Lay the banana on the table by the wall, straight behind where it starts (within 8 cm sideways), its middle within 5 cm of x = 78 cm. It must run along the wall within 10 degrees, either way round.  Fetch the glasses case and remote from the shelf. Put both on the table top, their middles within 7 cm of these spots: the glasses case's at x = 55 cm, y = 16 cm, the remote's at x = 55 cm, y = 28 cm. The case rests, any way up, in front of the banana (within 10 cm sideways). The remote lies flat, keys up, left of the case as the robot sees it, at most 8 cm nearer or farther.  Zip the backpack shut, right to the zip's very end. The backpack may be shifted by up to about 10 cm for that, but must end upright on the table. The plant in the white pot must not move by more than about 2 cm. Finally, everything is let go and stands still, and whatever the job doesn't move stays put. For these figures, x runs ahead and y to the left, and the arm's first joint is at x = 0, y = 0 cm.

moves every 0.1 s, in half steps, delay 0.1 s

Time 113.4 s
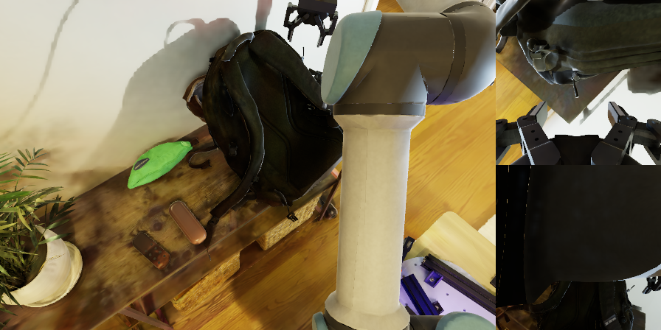C560 R541672455489599488402491515077

R494474511
R494484507
R494490502
R496494500
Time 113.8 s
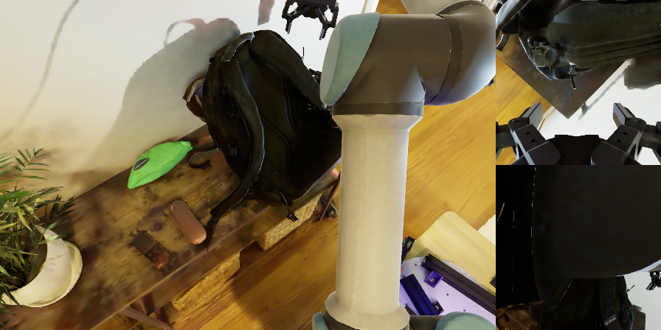C560 R540669457489599488402491515085

R497496499
hold
hold
hold
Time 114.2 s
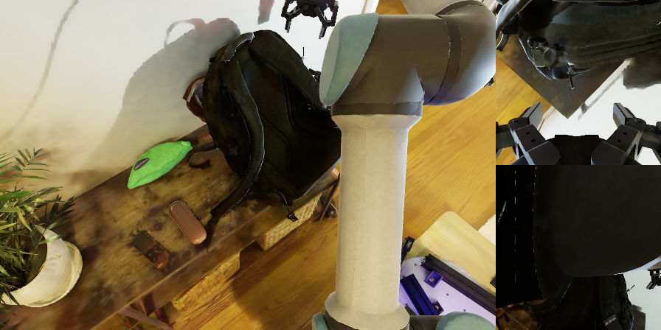C560 R540668457489599488402491515085

hold
hold
hold
hold
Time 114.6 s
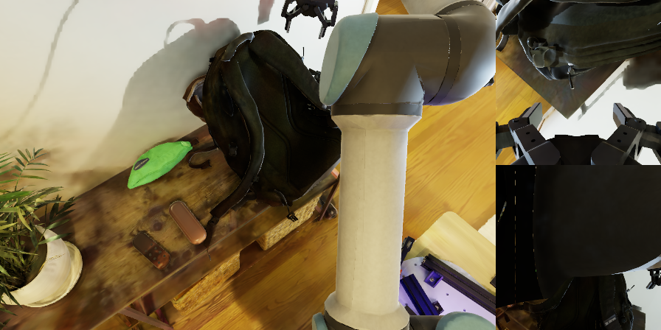C560 R540668457489599488402491515085

hold
hold
hold
hold
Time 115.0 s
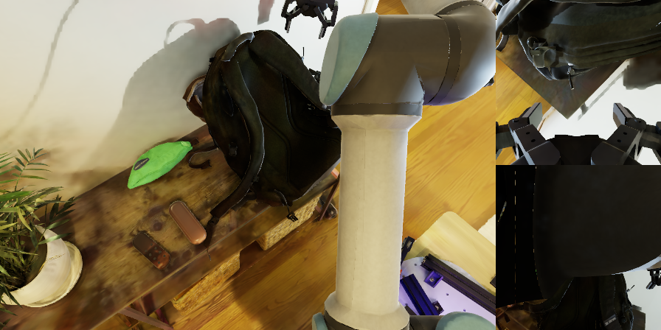C560 R540668457489599488402491515085

hold
hold
hold
hold
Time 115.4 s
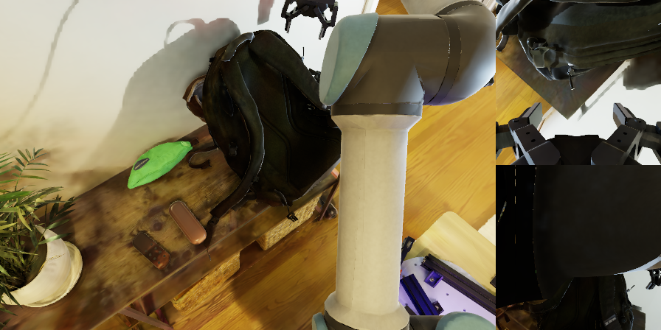C560 R540668457489599488402491515085

done
